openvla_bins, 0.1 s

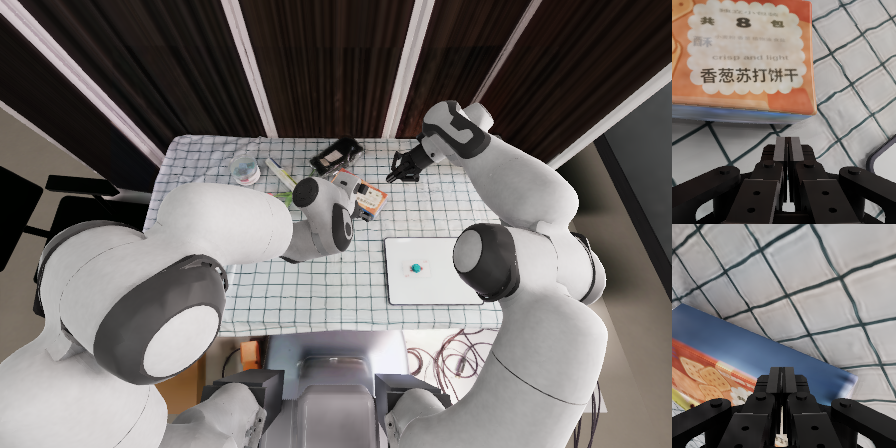R 192 -161 926, -64 42 65, 70 66 26, 2. L 81 -33 862, 45 11 89, 80 40 -46, 2. Camera 865, 0 -40 -92

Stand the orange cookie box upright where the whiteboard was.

128 129 131 128 128 128 1 128 130 132 128 128 128 1
